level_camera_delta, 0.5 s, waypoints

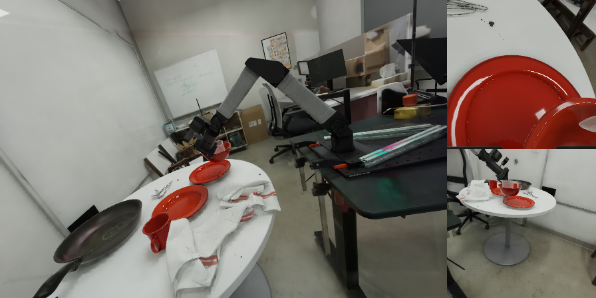R -158 262 744, -55 59 59, 46 -38 80, 5. Camera 391, -10 30 95, 95 30 0

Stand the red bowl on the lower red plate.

R443536518499461497495
